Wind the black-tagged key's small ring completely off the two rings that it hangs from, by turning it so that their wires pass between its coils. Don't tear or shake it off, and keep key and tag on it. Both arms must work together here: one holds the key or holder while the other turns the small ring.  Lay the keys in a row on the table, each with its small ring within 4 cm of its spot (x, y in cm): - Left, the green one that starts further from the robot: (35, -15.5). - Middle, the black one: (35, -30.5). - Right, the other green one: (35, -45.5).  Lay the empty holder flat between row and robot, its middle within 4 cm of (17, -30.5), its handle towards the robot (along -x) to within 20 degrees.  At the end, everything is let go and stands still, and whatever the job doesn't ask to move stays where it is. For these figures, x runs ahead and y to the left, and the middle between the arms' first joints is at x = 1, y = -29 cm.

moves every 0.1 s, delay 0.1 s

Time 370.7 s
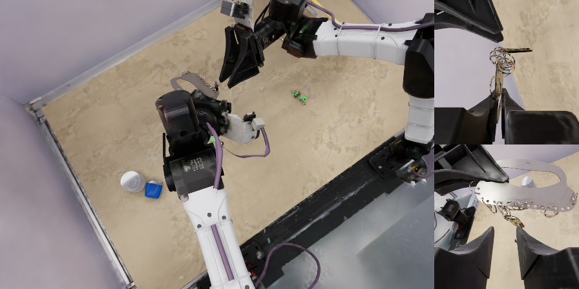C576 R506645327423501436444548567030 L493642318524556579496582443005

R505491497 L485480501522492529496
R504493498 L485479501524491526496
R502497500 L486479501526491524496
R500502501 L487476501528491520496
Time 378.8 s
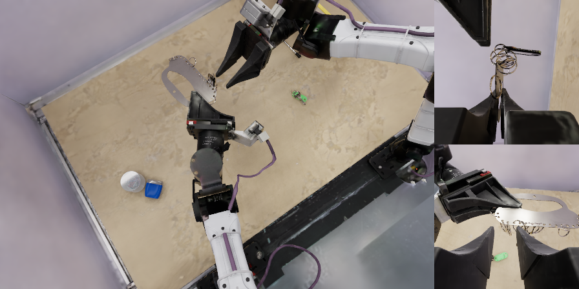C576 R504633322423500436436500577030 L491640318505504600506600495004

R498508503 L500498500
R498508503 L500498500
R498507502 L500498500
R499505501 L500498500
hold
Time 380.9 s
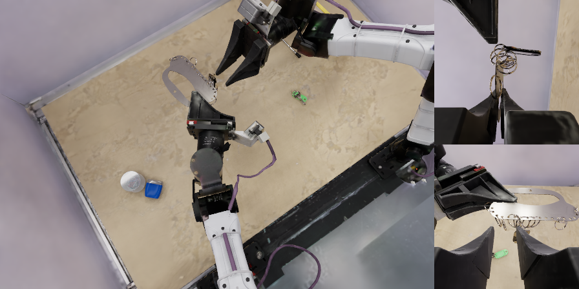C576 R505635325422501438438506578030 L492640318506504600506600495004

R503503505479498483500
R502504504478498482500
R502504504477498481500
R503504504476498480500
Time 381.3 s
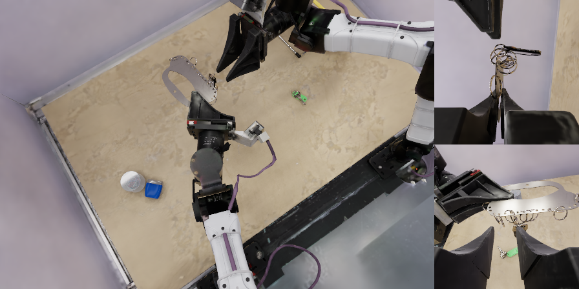C576 R504635327421501438440526576030 L492640318506504600506600495004

R503504504475498480500
R503505504475498480500
R503505505475498480500
R502503505476498481500
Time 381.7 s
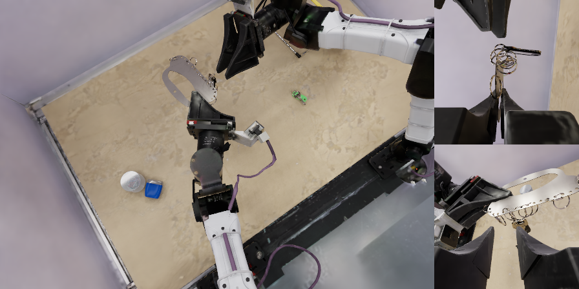C576 R504636329421501438447551568030 L492640318506504600506600495004

R502501505476498481500
R502500505476498481500
R502501505476498481500
R503501505477498481500
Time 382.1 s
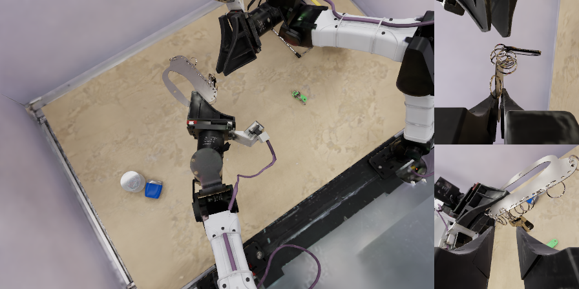C576 R503637331422501438458573554030 L492640318506504600506600495004

R503502506477498481500
R503502506476498481500
R502502506476498481500
R503502504482498485500
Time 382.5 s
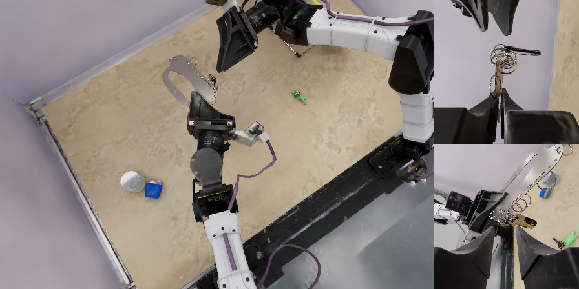C576 R503638333422501438471588538030 L492640318506504600506600495004

R503500503489498491500
R504498501494498496500
R504497500497498498500
R504499501498499499500
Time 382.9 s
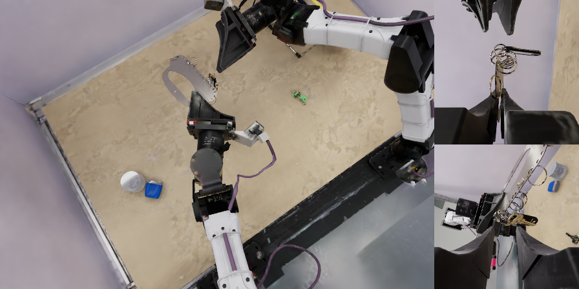C576 R502638333422501438479594528030 L492640318506504600506600495004

R504499501
R503500501
R503500500
hold
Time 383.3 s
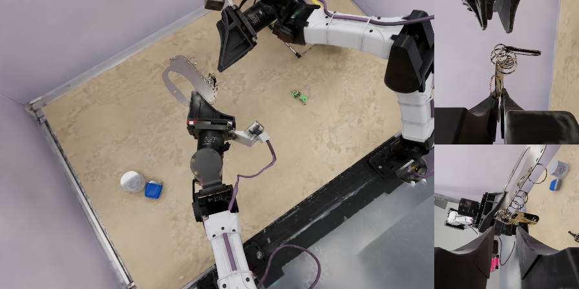C576 R503638334422501437480595526030 L492640318506504600506600495004

hold
R501502499
R500502499
R500503499
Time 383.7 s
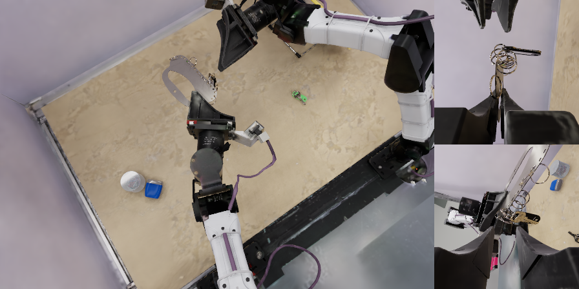C576 R503637334423501437479594526030 L492640318506504600506600495004

R500502499
hold
hold
hold
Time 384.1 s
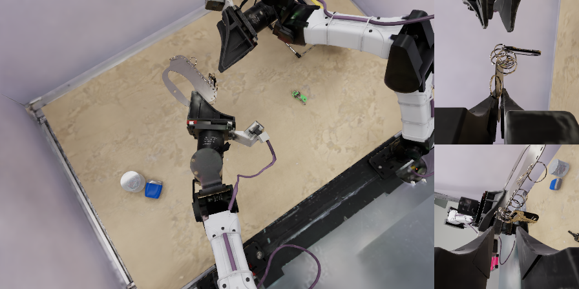C576 R503638333423501437480595526030 L492640318506504600506600495004

hold
R500499499506499504500
R500499499513498508500
R500498498519497512500
R501495497523496515500
R501489496525495518500
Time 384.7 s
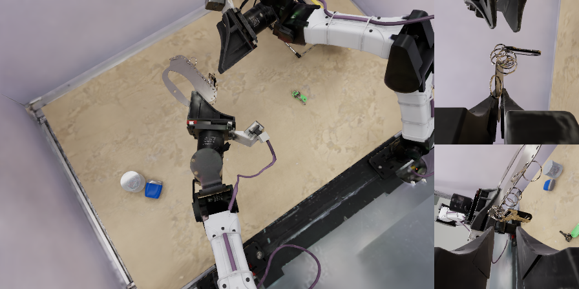C576 R503641334423503436476591534030 L492640318506504600506600495004

R501488496526495519500
R502486495527495520500
R503484495527495520500
R503483493528494520500
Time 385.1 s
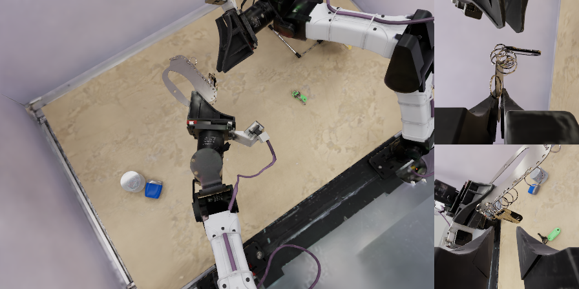C576 R503642335424506436463578551030 L492640318506504600506600495004

R504479492528494520500
R504476491528493521500
R504477489528493521500
R503478488528493521500
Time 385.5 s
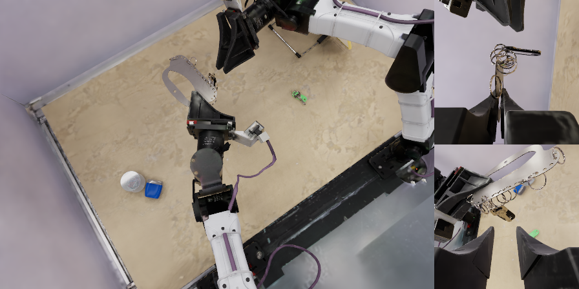C576 R503643335425510435453561564030 L492640318506504600506600495004

R503479488528494520500
R502479489528494520500
R502478490528495520500
R502478491528495521500
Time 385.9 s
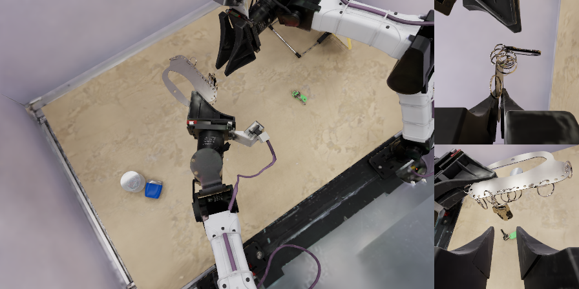C576 R504643334427515434441534573030 L492640318506504600506600496004

R502478490528495521500
R502478490528495521500
R502481490528495520500
R502484490527495519500
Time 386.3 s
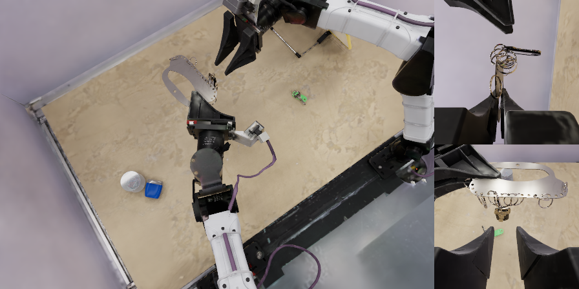C576 R503640334426518435434505575030 L492640318506504600506600496004

R503488490526495517500
R503490491526495517500
R503491491526495517500
R503490491526495517500
